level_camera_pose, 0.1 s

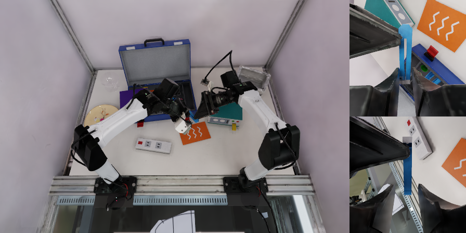R 83 737 433, -87 49 -2, 41 76 50, 33. L 31 735 452, 69 72 6, -63 64 -43, 16. Camera 962, -2 86 50, 100 3 0
R521684358413549498541576550033 L508684363569572506437564457016

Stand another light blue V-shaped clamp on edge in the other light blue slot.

R519685358413549501543575551034 L508684363569572506437564457000
